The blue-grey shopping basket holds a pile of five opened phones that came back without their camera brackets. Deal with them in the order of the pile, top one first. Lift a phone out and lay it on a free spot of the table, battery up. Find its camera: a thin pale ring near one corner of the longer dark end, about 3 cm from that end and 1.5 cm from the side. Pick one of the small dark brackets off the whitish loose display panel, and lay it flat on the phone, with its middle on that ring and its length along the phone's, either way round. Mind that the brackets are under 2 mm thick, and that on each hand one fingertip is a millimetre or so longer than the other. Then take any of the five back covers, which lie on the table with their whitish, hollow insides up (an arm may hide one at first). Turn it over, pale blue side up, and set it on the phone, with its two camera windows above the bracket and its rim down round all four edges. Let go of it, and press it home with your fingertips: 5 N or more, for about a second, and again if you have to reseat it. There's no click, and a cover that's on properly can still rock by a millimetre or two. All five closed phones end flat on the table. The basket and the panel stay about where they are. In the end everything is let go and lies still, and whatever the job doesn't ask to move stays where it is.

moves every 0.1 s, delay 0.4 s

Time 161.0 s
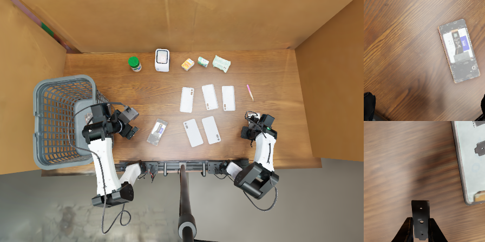C581 R593742266501600505597500475013 L436699278525593528572501431095

R470495493502506499500 L501503503500503496500
R470496492502507500500 L501503503500503496500
R466497491501507500500 L501503503500502496500
R458497491501506500500 L501503502500502497500
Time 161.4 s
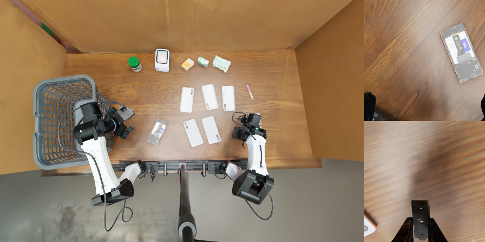C581 R581742265501600504597500475013 L435694280529591530566504425095

R471497492501507500500 L501502501
R472497492501508500500
R467497491501508500500
R460497490501507500500
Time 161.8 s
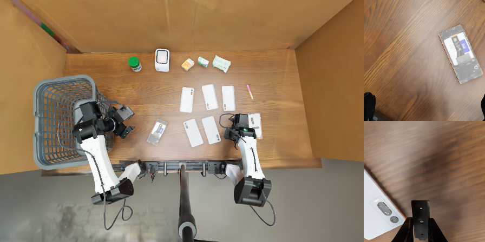C581 R569741265501600504597500474013 L435695280531590530565503424095

R473497492502508500500
R473497493502508500500
R468497494501507500500
R461496494501507500500
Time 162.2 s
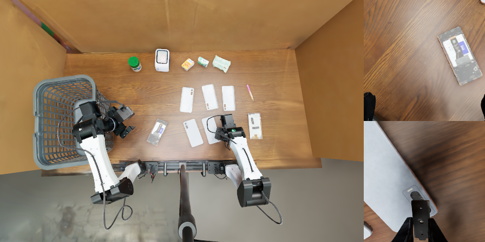C581 R557741264500600503596501473013 L435695280533589530564502423095

R472494499502507500500
R469490503504508501500
R464490503504507502500
R456491502504506502500
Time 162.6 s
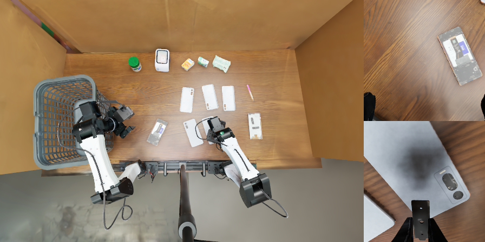C581 R546743260501600501596499471013 L435695280533589530564502423095

R468491503504506502500
R466491504505507503500
R461490504505506504500
R454490503504505504500
